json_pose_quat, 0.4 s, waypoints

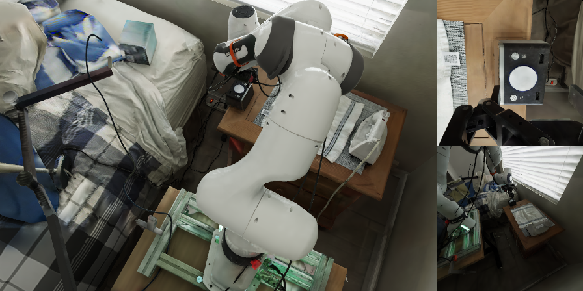R 565 247 370, 0 0 -100, 3 100 0, 86. Camera -202 -3 1433, 41 17 -89, 40 -92 1
{"arm": {"position": [0.565, 0.247, 0.370], "rotation": [0.001, -0.016, -1.000, 0.001], "gripper": 0.086}}

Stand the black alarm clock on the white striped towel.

{"arm": {"position": [0.561, 0.237, 0.354], "rotation": [-0.004, -0.036, -0.999, 0.001]}}
